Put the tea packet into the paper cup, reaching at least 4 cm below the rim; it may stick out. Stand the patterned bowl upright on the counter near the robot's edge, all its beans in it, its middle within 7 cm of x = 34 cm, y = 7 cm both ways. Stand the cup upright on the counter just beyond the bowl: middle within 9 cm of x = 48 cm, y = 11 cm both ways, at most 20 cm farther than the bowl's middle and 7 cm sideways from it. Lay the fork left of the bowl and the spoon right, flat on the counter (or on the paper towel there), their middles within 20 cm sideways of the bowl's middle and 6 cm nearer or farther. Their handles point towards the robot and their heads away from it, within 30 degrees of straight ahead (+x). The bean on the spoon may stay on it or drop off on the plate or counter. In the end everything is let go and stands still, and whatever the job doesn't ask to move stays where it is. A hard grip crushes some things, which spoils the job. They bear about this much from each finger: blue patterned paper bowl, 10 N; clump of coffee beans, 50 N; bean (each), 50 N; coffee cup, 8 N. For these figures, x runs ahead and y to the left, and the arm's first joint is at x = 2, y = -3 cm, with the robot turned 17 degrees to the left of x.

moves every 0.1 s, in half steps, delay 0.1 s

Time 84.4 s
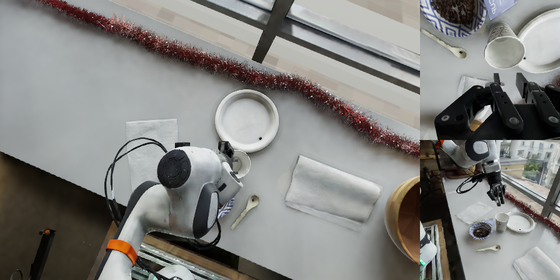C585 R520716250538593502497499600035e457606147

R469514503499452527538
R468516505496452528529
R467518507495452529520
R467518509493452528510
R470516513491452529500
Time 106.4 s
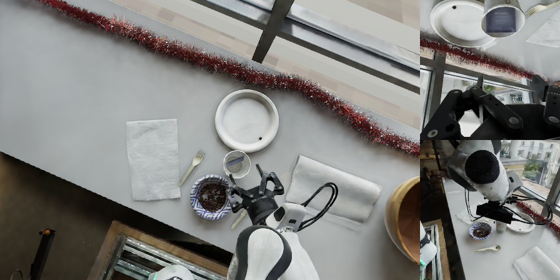C585 R525707248472564571407500464074e475607126

hold
hold
hold
hold
hold
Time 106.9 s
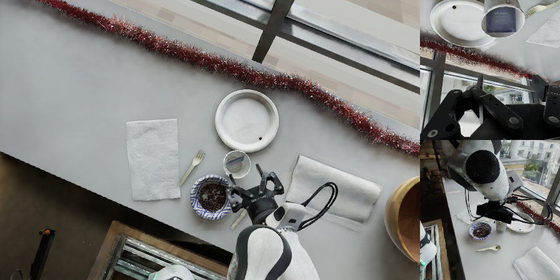C585 R525707248472564571407500464074e475607126

hold
hold
hold
hold
hold
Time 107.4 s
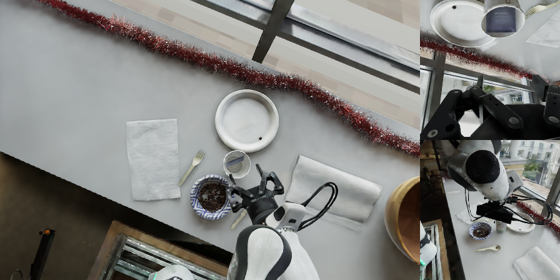C585 R525707248472564571407500464074e475607126

done
